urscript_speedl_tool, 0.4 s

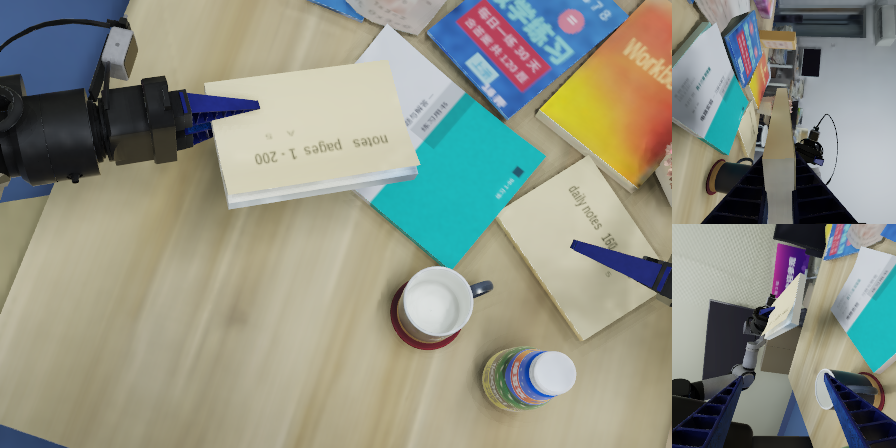R 239 780 155, -89 13 44, 24 95 21, 83. L -90 810 306, 95 16 26, 14 -99 10, 19. Camera 1010, 0 98 22, 100 0 0

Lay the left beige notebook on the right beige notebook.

speedl(in_tool([-0.004, 0.002, 0.009, 0.10, 0.08, 0.26]), a=5) # right
rq_move(65) # right
speedl(in_tool([-0.076, 0.032, 0.083, -0.09, -0.34, 0.07]), a=5) # left
rq_move(255) # left
